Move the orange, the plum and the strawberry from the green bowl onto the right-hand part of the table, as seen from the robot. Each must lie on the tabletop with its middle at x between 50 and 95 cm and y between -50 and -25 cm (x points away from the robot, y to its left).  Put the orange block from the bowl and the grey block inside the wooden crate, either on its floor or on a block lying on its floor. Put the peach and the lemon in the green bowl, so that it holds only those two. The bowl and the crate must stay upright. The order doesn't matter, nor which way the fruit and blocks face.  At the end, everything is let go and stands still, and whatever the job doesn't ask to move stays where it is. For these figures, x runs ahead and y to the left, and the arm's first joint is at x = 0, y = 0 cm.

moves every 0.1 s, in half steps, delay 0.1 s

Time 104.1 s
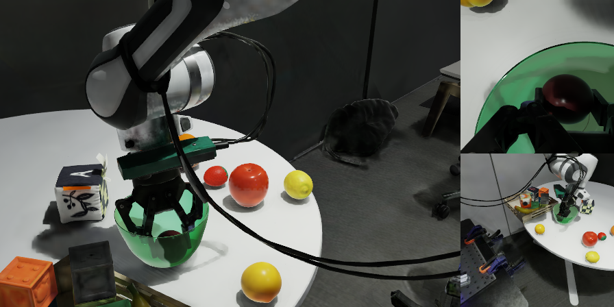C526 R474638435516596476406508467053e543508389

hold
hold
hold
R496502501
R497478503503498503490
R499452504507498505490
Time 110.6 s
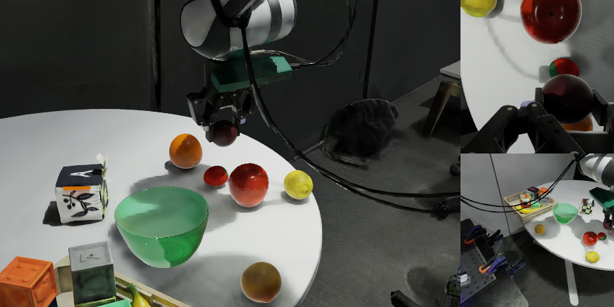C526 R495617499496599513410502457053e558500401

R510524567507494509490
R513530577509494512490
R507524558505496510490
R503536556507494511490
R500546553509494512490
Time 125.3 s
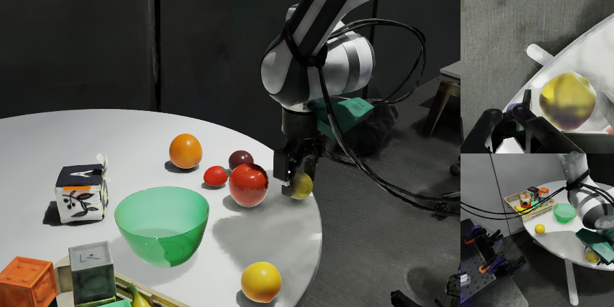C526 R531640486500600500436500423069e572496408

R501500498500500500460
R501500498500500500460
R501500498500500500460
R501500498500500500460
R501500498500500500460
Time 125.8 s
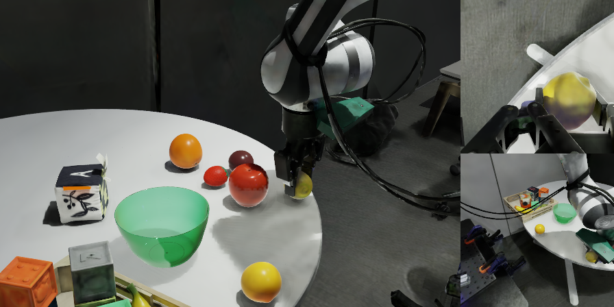C526 R531640486500600500436500423052e572496408

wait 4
R502476494499498497490
R505452493497496497490
R495410490496492494490
R486372491494488492490
R487388493496488492490
R494420498500490494490
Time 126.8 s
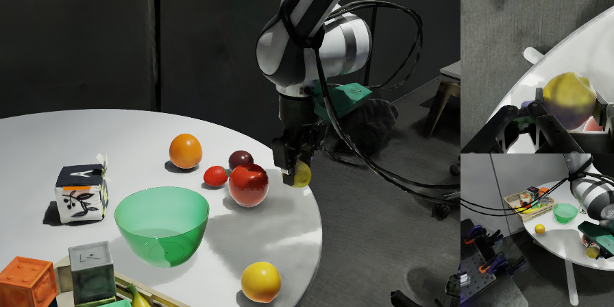C526 R529630485501600496437498422052e572492406

R506460502502492494490
R516488503502494494490
R518496504502494494490
R515496505502496494490
R509494505
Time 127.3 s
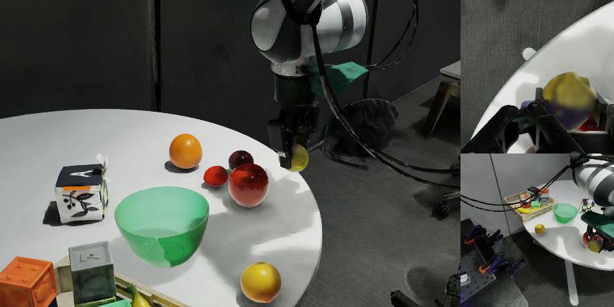C526 R528624484503600496439498421052e573488402

R503494503
R499494502
R499494502
R499494502
R499494502
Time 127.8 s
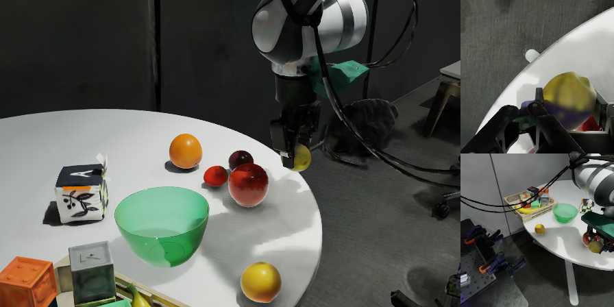C526 R529624485504600497440500420052e573487402

R500496500
hold
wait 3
R496480505500502500490
R492458510498506499490
R467434492497512497490
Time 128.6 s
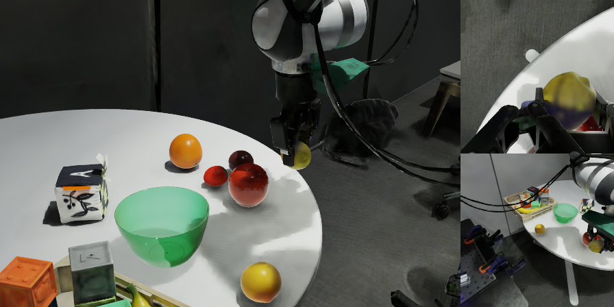C526 R529622485504600496440500420052e573487401

R440418477495520496490
R422434457495520496490
R415458446495518496490
R416482445495518496490
R443498463495514496490
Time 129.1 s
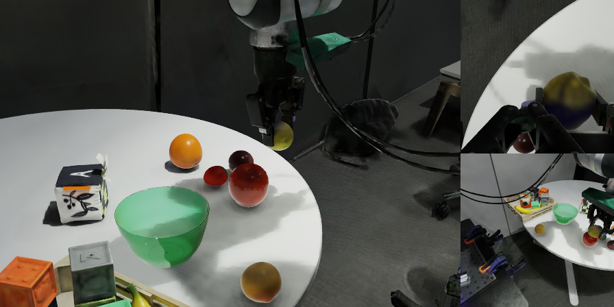C526 R519610478507600493433500426052e571483396

R443502465496514499490
R438502465496516499490
R426500457494516498490
R437502467496514501490
R430504464496514501490
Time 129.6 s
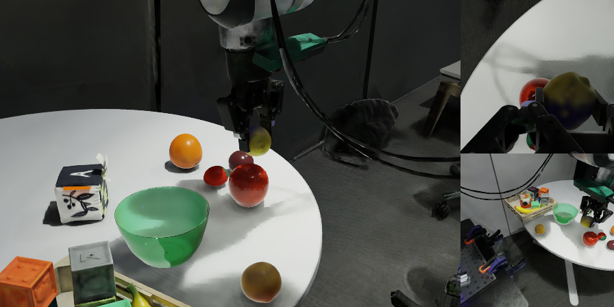C526 R508608469510599491428501431052e567483393

R427506461494516500490
R417506453494518500490
R429508466493514502490
R424510464493514502490
R422512462494514500490
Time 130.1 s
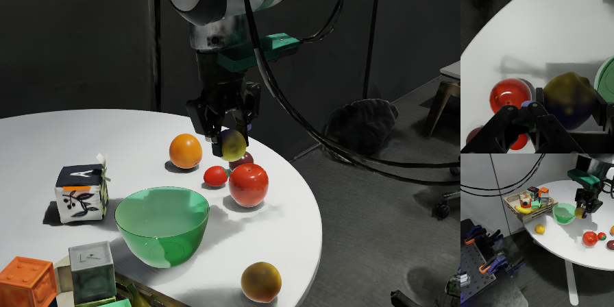C526 R498606460511599488424501436052e563483390

R412512454492516499490
R425514465494514500490
R422520462493516502490
R421528459492518499490
R416534451490520499490
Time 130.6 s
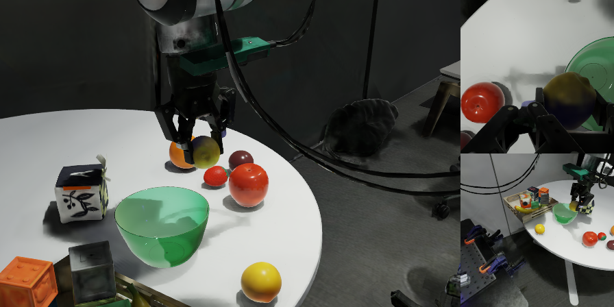C526 R487605452512598486419501441052e558486388

R430532464492516499490
R436550466493512502490
R440566466495512502490
R439580461493512502490
R446596466495510502490
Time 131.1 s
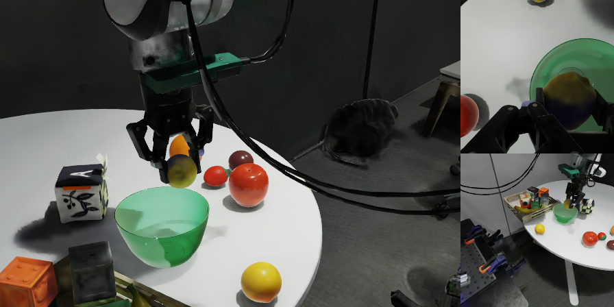C526 R478611443514597482416502446052e553491388

R454604473496508505490
R464604483498506506490
R472588490497506508490
R474574495499506508490
R476562496499506508490
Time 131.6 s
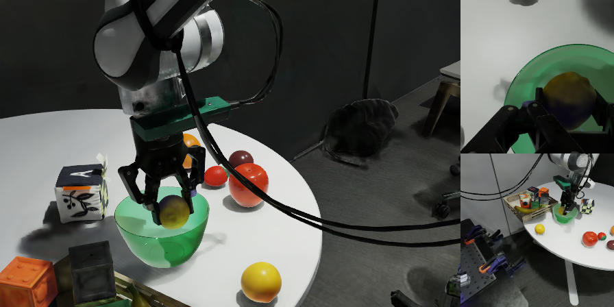C526 R476625438515597481415503447052e549498389

R476554496499506508490
R477548494498506506490
R479542495498506506490
R479538495498506506490
R479538495497506508490
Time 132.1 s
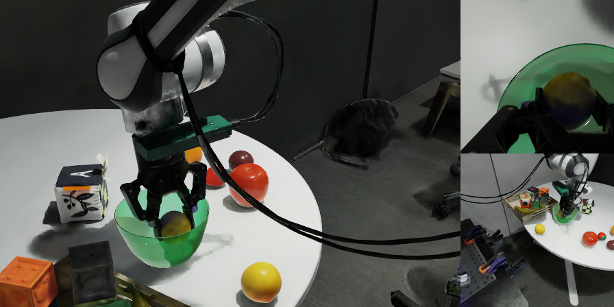C526 R476632437515597481415503447052e547501390

R480538495499506508490
R481538493499506508490
R484536492498506506490
R484530492498506506490
R484524492498506506490
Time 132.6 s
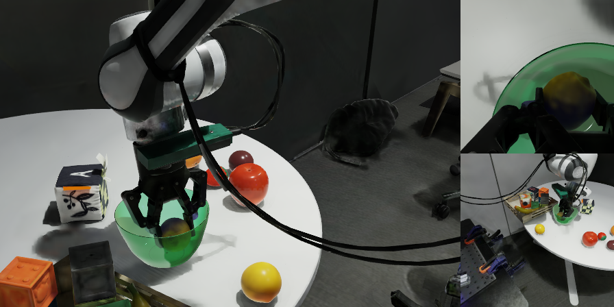C526 R476635437515597481415503448052e547502390

R481522493497506508490
R480520495497506508490
R482520496498506506490
R486518497498504506490
R490514499
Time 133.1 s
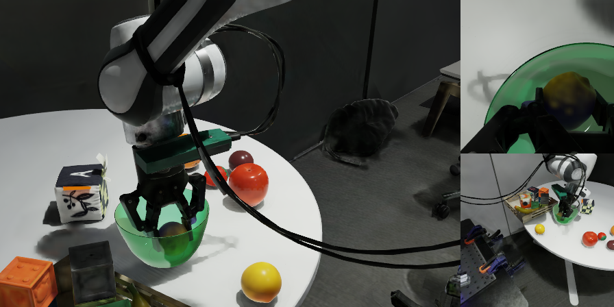C526 R475636436513597480414501449052e546503390

R493506502
R497500503
R497496503
R497496503
hold
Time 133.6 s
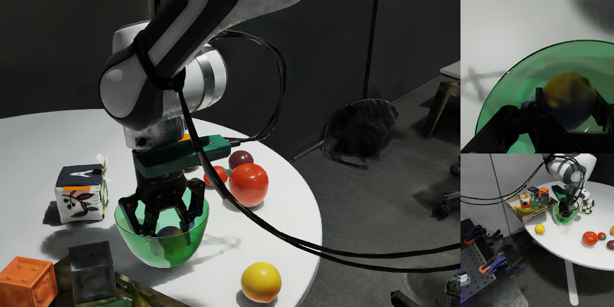C526 R474638436511597480413499450052e546504391

hold
hold
hold
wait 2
R503500499501500498515
R503500499501500498515
